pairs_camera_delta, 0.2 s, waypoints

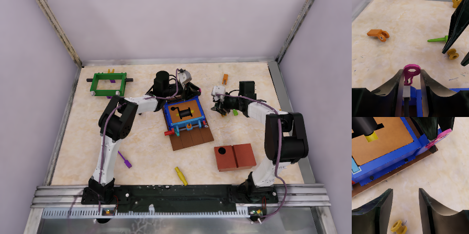R 178 -59 1016, -78 -10 62, 28 -94 20, 36. L 106 -128 1025, 97 -18 16, 23 85 -48, 23. Camera 945, -3 -49 -87

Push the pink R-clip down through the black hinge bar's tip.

R: rotation rx=+0.1 ry=-0.1 rz=+0.0 grip=+1 | L: position x=-3 y=+4 z=+1 rotation rx=-0.1 ry=+2.2 rz=-1.7 grip=-23
